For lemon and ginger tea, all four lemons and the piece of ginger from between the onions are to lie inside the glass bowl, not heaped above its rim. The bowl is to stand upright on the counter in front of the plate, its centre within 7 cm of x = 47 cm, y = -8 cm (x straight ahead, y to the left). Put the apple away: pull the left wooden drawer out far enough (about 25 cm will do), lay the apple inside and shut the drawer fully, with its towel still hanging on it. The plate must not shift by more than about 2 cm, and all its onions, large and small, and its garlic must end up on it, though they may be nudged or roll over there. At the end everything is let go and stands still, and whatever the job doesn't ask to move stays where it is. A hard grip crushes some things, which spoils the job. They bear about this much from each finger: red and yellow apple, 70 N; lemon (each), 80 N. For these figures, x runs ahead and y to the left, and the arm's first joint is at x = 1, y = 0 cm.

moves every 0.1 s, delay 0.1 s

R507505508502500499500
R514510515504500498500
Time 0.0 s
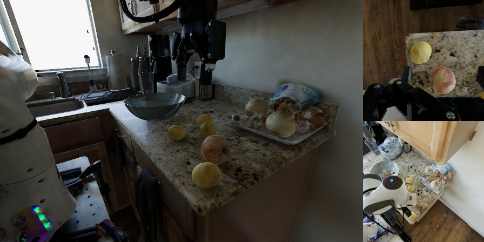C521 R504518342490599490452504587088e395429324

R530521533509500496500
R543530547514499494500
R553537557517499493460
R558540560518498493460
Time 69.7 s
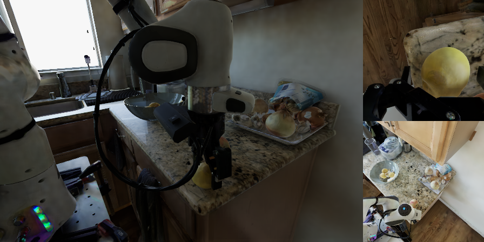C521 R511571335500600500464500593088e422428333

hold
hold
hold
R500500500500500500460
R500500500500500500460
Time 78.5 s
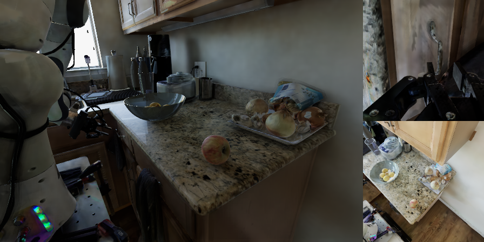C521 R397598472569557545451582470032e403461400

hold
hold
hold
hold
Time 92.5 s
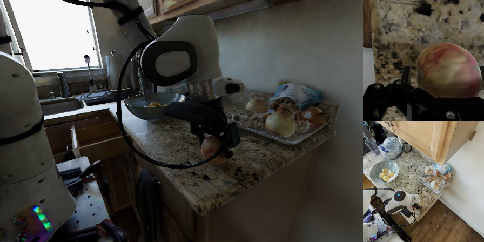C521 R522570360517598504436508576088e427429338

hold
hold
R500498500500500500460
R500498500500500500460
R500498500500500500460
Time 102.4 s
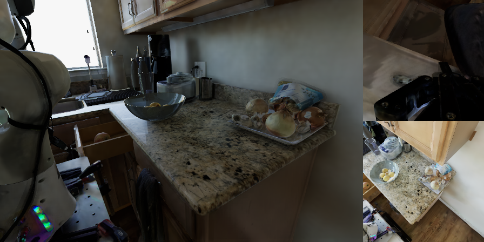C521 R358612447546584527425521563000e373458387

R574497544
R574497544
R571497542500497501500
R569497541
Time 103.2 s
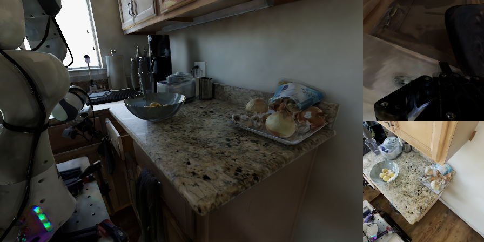C521 R394612469546585527425521563000e387459395

R535498524
R528499520500497500500
R524499518500497501500
R517499514500497501500
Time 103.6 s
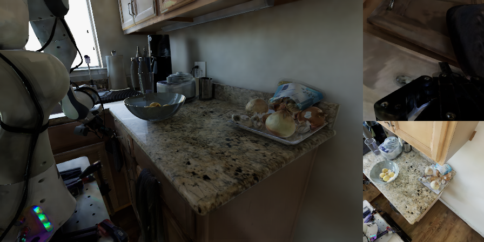C521 R402611474547584527425521563000e390460397

R513499511501497501500
R509499509501497501500
R507499507501497501500
R506499507501497501500
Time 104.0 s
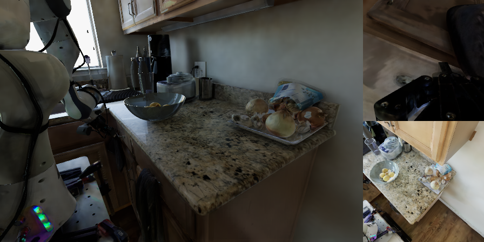C521 R404611475547584527426521563000e391461398

R506499507501497501500
R506499506
R505499505
R505499504
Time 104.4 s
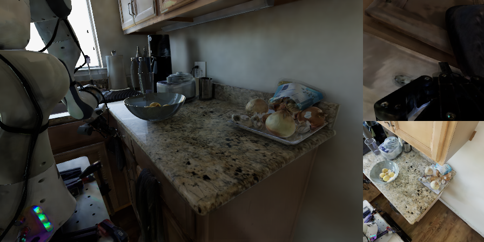C521 R404612476545585528424520561000e392461398

R505498504
R505498504
R505498504
R505498504
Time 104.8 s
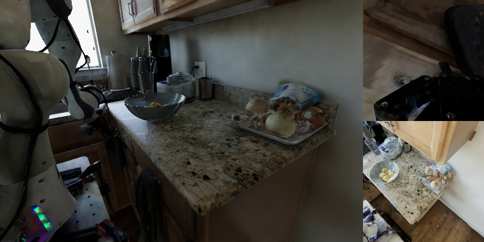C521 R404612476545585528423520561000e392460397

R505498504
R505498504
R505498504
R505498504
R505498504
R496489498
R488480493
R476456486497501503500
R463433478495502507500
R464409472492503511540
R470397465490503513540
R489395460489504515538
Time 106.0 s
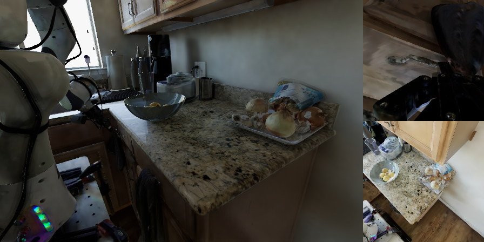C521 R395592478537590525424514563011e397449387

R504398459488504516529
R523407459489504516521
R534415461490504517512
R546428462492504517500
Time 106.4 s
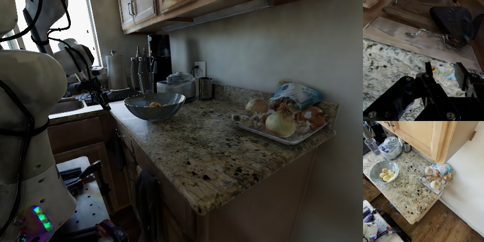C521 R402561476523596516426507567041e405435369

R552438463493505518500
R558451462494505518500
R562461461495505518500
R564475458497505518500
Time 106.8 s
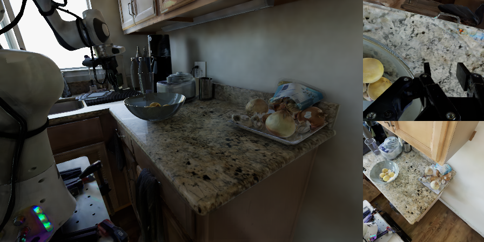C521 R426542470509599512431497573040e411430354

R564485456499505517500
R562496452501505517500
R559504448503505517500
R554510442504504516500
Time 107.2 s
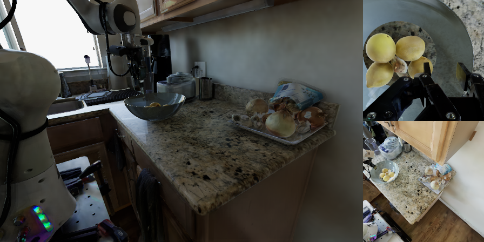C521 R454536460496599514438486578040e415428347

R550512439506503515500
R544513435507503514500
R540514434509502513500
R532513437509501511500
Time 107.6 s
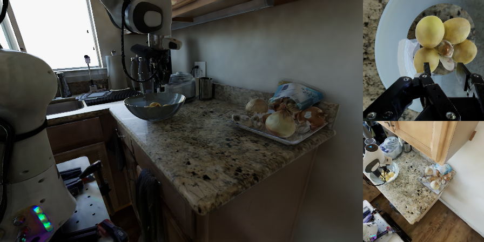C521 R476539444488597521444476580040e418428342

R525513441509500510500
R509511457508499508500
R497509471506498507500
R483506488504498506500
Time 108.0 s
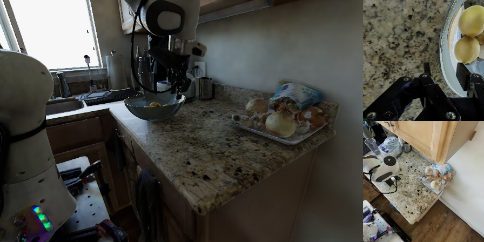C521 R494542425485594529448467579040e420428338

R476504498503498506500
R473502503502498506500
R473502504502497506500
R473502504502497505500
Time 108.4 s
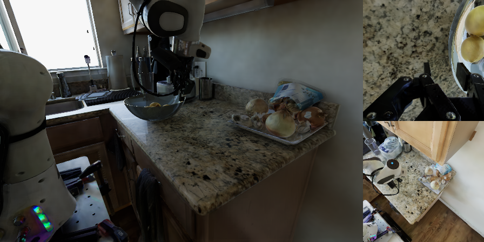C521 R495543423484594530448467579040e420428337

R473502504502498505500
R477501504502498504500
R483500503501499503500
R491500502
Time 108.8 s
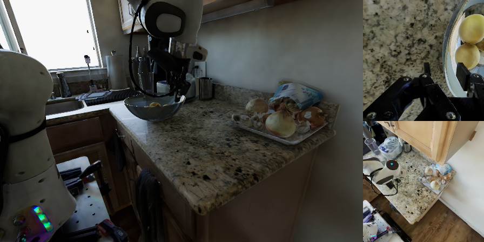C521 R490543424480593531448464577040e420428336

R497500501
hold
hold
hold
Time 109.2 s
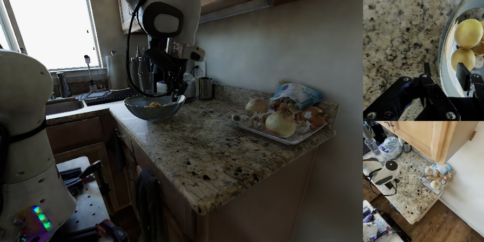C521 R487543424479593531448462577040e420428336

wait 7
R500509503
R498517507
R495529510
R495538513
R496538511
R498534509
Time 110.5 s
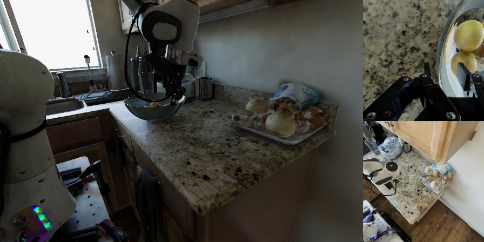C521 R485551427477592531450461578040e421428340

R501522506
R503513503
R504506502501499497500
R504502501501499497500
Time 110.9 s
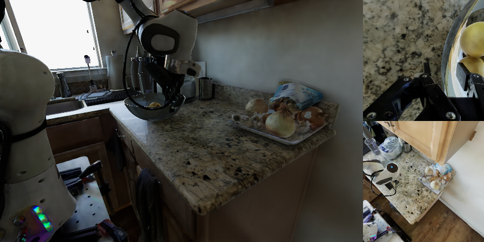C521 R484556428477593530450463578040e422429345

R504502501
R503502501
R502502500
R501502500
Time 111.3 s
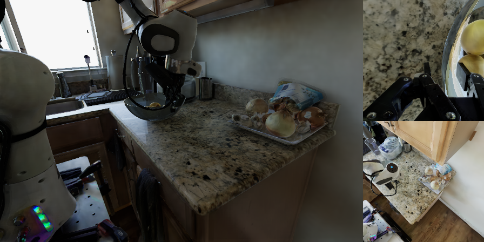C521 R485556429479593531449463577040e422429345

R500502499
hold
hold
hold
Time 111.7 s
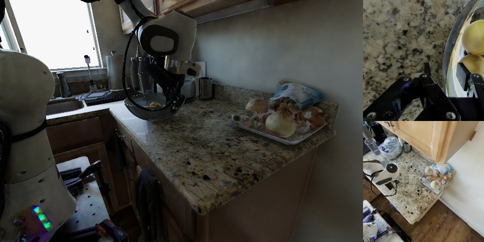C521 R485556429480593531448463577040e422429345

hold
hold
R500500500500500501460
R500500500500500501460
R500500500500500500462
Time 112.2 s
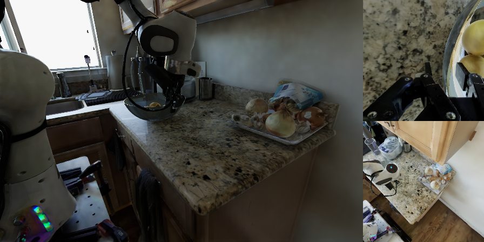C521 R485556429479593531448463577029e422429345

R500499500500500500472
R500499500500500500480
R501499499500500500490
R505492493497500499495
